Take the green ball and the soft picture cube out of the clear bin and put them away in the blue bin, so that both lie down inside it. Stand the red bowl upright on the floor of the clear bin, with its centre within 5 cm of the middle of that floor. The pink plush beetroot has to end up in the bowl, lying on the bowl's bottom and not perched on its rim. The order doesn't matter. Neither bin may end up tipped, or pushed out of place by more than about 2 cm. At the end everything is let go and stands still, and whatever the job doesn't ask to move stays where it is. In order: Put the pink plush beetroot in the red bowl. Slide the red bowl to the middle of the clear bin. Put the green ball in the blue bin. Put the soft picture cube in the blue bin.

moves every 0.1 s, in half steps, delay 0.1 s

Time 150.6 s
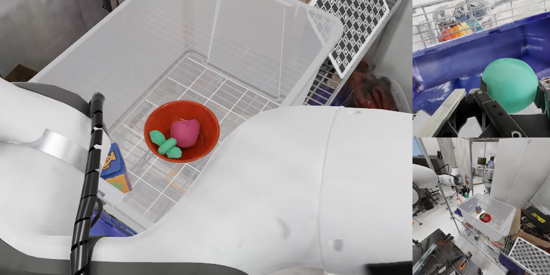C555 R433652325483597517434476572055e559575282

R494514504506502502490
R494514504506502502490
R492516506506502504490
R492514506506502504490
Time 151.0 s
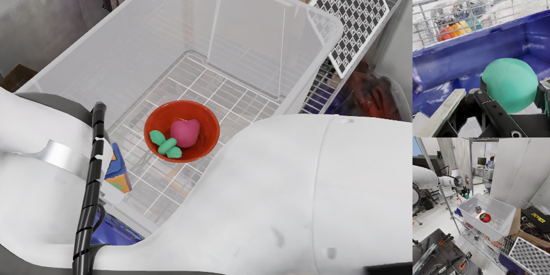C555 R433655325483597518435475572055e559576282

R492508504506502502490
R492502502
R492496502
R492494500
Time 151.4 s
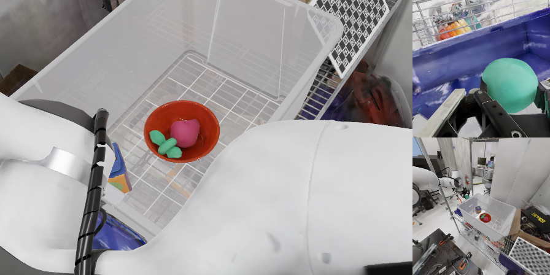C555 R433656326483597519435475572055e559577282

R492494502
R492496500
R492498498
R494500498
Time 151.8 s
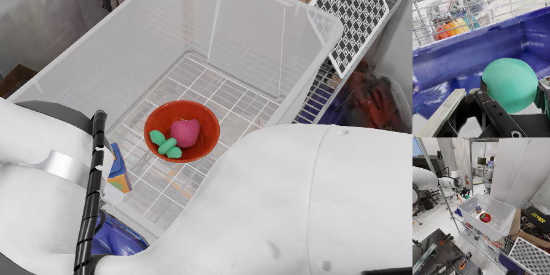C555 R433656326483596521436473572055e559577281

R494502500
R496502500
hold
R496498498
